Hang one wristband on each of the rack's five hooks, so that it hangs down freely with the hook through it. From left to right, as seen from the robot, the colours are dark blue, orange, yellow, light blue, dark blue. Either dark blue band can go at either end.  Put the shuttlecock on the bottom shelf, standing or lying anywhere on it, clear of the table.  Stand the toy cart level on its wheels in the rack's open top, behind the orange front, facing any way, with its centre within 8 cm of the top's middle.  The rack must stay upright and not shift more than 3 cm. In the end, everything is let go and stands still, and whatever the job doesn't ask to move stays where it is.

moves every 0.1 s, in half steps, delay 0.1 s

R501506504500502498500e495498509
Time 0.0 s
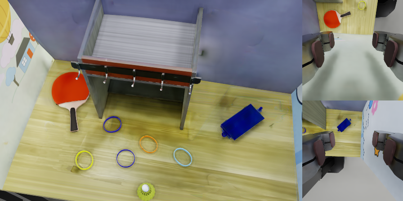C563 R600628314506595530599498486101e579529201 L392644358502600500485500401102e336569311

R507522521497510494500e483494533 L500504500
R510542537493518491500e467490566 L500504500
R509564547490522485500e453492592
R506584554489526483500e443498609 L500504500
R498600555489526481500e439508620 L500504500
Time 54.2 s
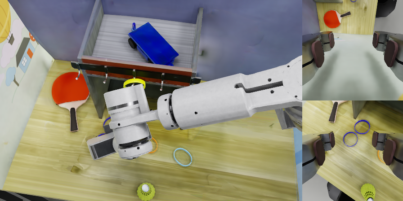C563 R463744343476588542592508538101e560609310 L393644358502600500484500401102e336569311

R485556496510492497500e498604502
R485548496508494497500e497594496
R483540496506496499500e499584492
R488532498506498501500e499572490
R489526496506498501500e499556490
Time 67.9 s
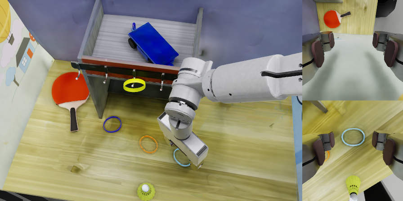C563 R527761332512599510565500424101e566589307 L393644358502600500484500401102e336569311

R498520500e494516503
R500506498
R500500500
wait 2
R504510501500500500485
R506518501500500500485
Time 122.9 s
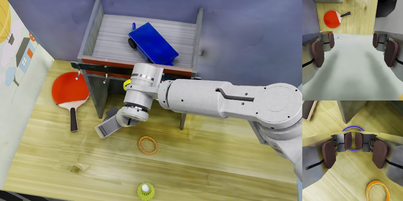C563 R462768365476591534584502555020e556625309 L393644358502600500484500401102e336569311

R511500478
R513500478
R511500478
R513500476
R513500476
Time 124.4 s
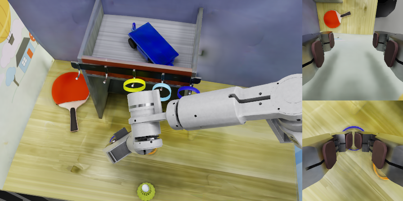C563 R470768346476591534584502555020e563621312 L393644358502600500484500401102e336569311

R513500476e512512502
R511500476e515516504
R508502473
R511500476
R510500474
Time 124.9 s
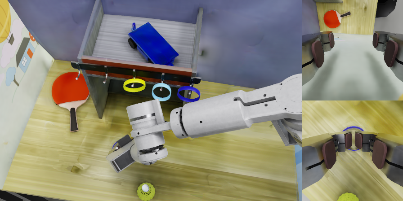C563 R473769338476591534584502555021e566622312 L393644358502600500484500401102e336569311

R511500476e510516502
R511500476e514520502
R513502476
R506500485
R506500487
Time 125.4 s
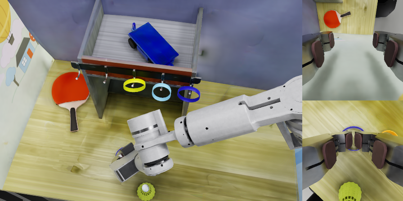C563 R475768333476591534584502555021e568623313 L393644358502600500484500401102e336569311

R508500483
R506500485e508518501
R501490496e512514502
R498478502
R499482504
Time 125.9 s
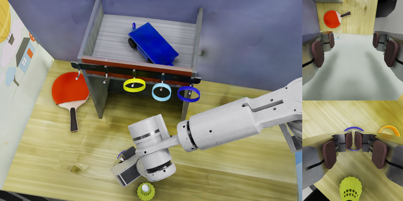C563 R477767331476591534584501555021e570624313 L393644358502600500484500401102e336569311

R502484500500500500540
R505484493500500498540
R505484493500500500540
R507484491500500500540
R506484489500500500522
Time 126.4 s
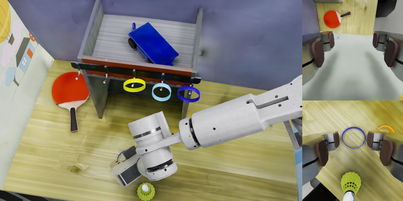C563 R478763329477591534584501555089e571621313 L393644358502600500484500401102e336569311

R505482491502500500505
R503490495
hold
hold
hold
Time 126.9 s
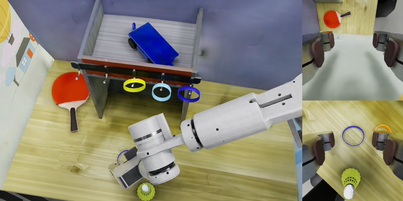C563 R479761328477591534584500555101e571619313 L393644358502600500484500401102e336569311

R500500502e502500500
R505502505499498496500e502500500
R509504507499494492500e500500500
R510504511497492490500e498500500
R510506513496490488500e496500501
R510504513496488488500e494500499
R508504511494488487500e494500499
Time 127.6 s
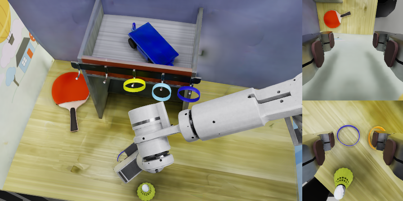C563 R482762331483594530578494562101e570619313 L393644358502600500484500401102e336569311

R508502511494486487500e492502499
R501500508492484489500e494500499
R498500500489484492500e496500499
R492496501489482494500e496500499
R490492501489482496500e494502499
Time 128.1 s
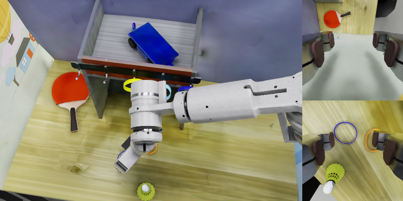C563 R483761332489597520566492575101e568619313 L393644358502600500484500401102e336569311

R486490498490484498500e494502499
R484490498490486499500e494502499
R484490498492488499500e494502499
R486492500494490501500e494502499
R486494498494492503500e498500500
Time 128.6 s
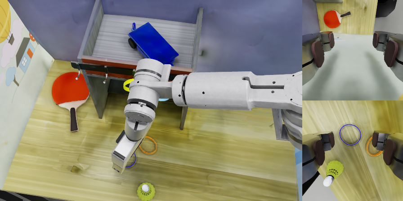C563 R479759332489599511556498583101e567619313 L393644358502600500484500401102e336569311

R494496501e498500500
Re498500500
hold
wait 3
R498514500e494510499
R494540501e487528496
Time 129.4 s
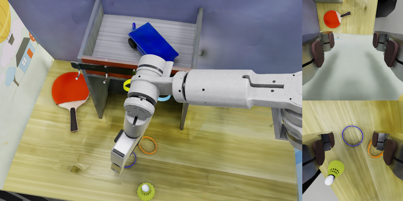C563 R477759331487599508554500584101e567620313 L393644358502600500484500401102e336569311

R494544499e485530496
R497524496e491516497
R500504498
hold
hold
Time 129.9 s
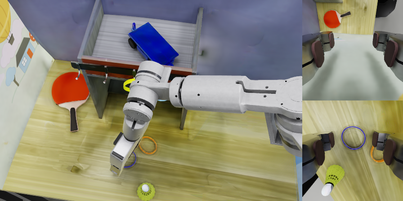C563 R477765331487599508554500584101e565623312 L393644358502600500484500401102e336569311

hold
R500504500500498500482
R498508502500498500482
R498508502e485486496
R498506500e483480496
R503506504
R500506502
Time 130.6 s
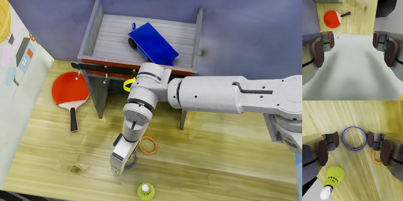C563 R476767331487599508553500585081e563622312 L393644358502600500484500401102e336569311

R498506500
hold
R500502500e490488498
R500504502e490486498
R505506503
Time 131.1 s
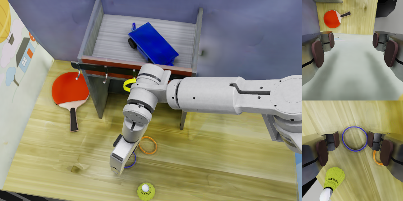C563 R476768331487599507553501585085e562622312 L393644358502600500484500401102e336569311

R502504500
R500504500
hold
R500504500
R500504500
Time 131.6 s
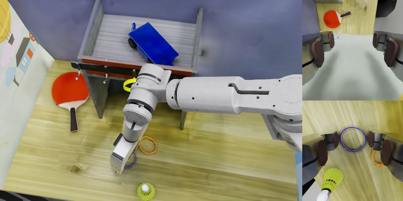C563 R476769332487599508553500585084e562621311 L393644358502600500484500401102e336569311

hold
R500502500500500500496
hold
R500502500
R500502500
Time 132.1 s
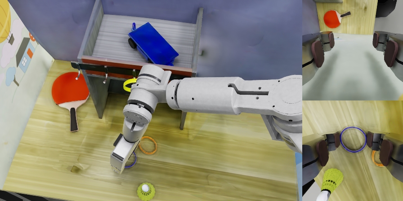C563 R476769332487599508553500585078e562621311 L393644358502600500484500401102e336569311

R500502500500500500489
R500502500500500500490
hold
R500500500500500500508e494494499
Re494494499
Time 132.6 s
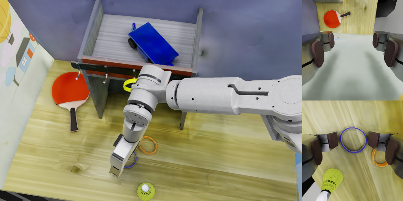C563 R476770332487599508553501585066e562621311 L393644358502600500484500401102e336569311

hold
R500500500500500500505
hold
hold
hold
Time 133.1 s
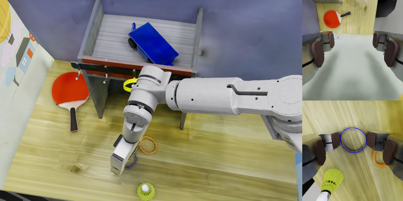C563 R476770331487599508553500585065e561621311 L393644358502600500484500401102e336569311

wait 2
R500502500500500500495
R500500500500500500495
hold
R500500500500500500505
hold
R500500500500500500505
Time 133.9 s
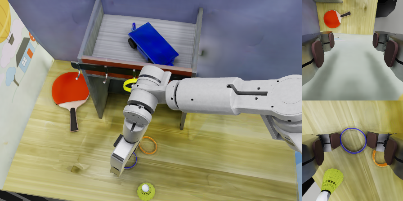C563 R476770332487599508553500585057e561620311 L393644358502600500484500401102e336569311

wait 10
R500498500
R500496500
R502488500
R504480497
R504478497
R504478499
R506478499
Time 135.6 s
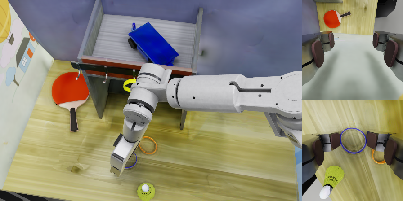C563 R477766331487599508553500585057e562618311 L393644358502600500484500401102e336569311

R506476499
R502486500
R500496500
hold
hold
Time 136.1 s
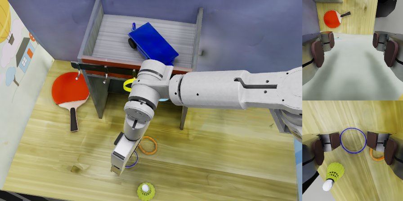C563 R477763331487599508553500585057e563614312 L393644358502600500484500401102e336569311

R498494502500504500500e498494500
R490476512501510504500e498478498
R477452524503518508500e497458496
R470430533503528510500e495440493
R461410538502536514500e494422489
R458392543504542516500e495408481
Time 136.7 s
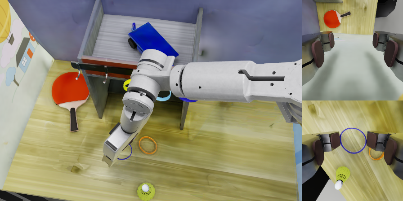C563 R472751336482598511568504573057e563604310 L393644358502600500484500401102e336569311

R454380545505544518500e492400473
R451374540503548522500e492394463
R451368536502552524500e491390455
R455364537502550524500e490392445
R456366531502550526500e489396437
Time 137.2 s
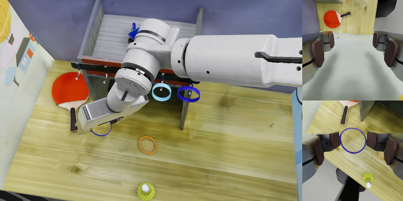C563 R457714346470592525593522530057e561576300 L393644358502600500484500401102e336569311

R461374524502548526500e488406433
R464382519500544524500e488418431
R468392517500540524500e486428433
R474406516501534522500e489440437
R479424509501528518500e490454447
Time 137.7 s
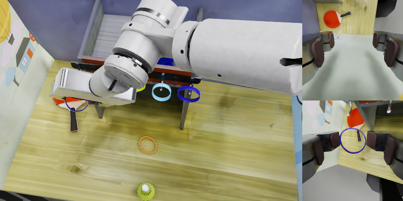C563 R447685351462584538589544491057e558555284 L393644358502600500484500401102e336569311

R485444508500520514500e492468459
R492468503499510508500e496480474
R500488502e499494492
hold
hold
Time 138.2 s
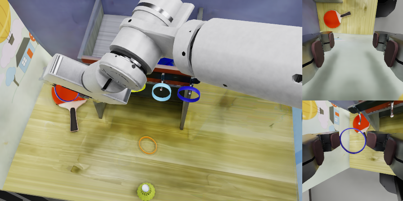C563 R445677352460582542585550482057e557549277 L393644358502600500484500401102e336569311

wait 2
R503506508500502500500
R504510516498504502500
R507512519
R507514519498504502500
R507514519498506502500
R509512519
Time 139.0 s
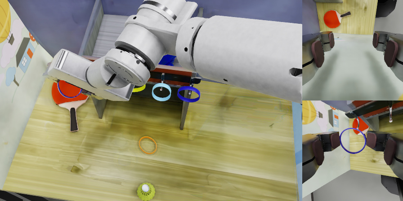C563 R446679357461581543583552478057e557551280 L393644358502600500484500401102e336569311

R507512517498502502500e511516523
R506512515496504503500e511516523
R503508510
R501508506
R500514502
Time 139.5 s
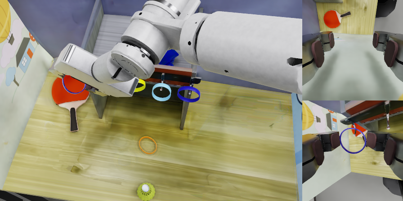C563 R447682360461582542582552476057e558554283 L393644358502600500484500401102e336569311

R500510502
R500510502
R500512500
R500510500
R498510502
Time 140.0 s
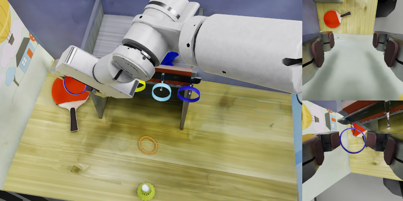C563 R447685361460581542581552475057e558555284 L393644358502600500484500401102e336569311

R498510502e502512514
R498508502e504512514
R494506503
R496508503
R498508502
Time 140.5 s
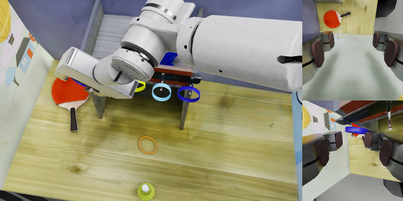C563 R447687362460581542581552475059e558557286 L393644358502600500484500401102e336569311

R500500500
R500500500
hold
hold
hold
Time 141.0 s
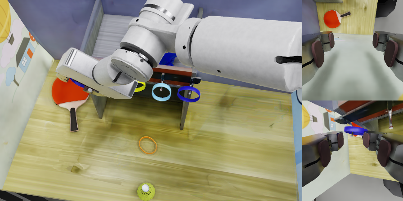C563 R447687362460582542581552475058e558558287 L393644358502600500484500401102e336569311

hold
hold
hold
hold
hold
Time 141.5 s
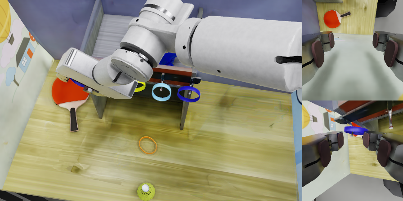C563 R447687362460582542581552475058e558558287 L393644358502600500484500401102e336569311

hold
hold
hold
hold
hold
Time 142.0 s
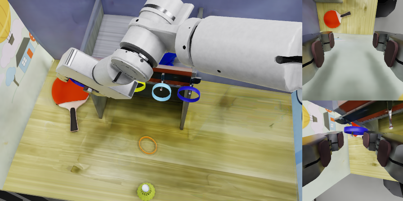C563 R447687362460582542581552475058e558558287 L393644358502600500484500401102e336569311

hold
hold
hold
hold
hold
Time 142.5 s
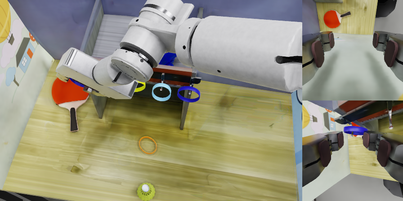C563 R447687362460582542581552475058e558558287 L393644358502600500484500401102e336569311

hold
hold
hold
hold
hold
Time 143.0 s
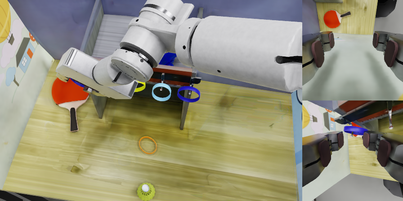C563 R447687362460582542581552475058e558558287 L393644358502600500484500401102e336569311

hold
hold
hold
hold
hold
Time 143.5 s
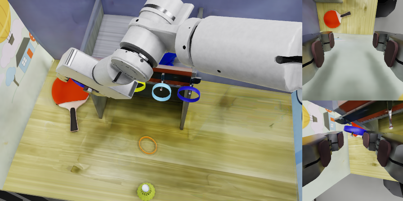C563 R447687362460582542581552475057e558558287 L393644358502600500484500401102e336569311

hold
hold
hold
hold
hold
